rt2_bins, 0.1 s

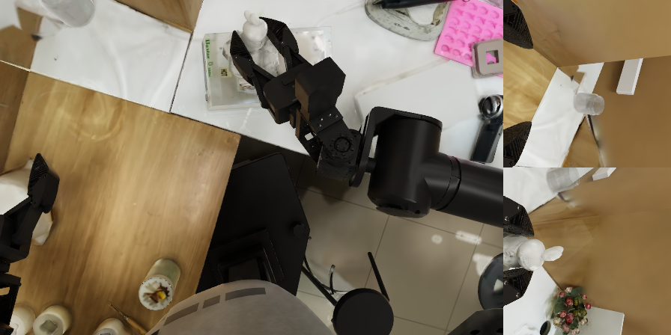R 438 -198 196, 91 15 -39, 16 -99 0, 40. L 372 220 211, 80 -13 -59, -16 -99 1, 92. Camera 277 -105 710, -10 -4 -99, -34 -94 7

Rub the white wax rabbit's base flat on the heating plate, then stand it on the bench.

0 129 128 127 128 128 128 200 128 128 128 128 128 128 0
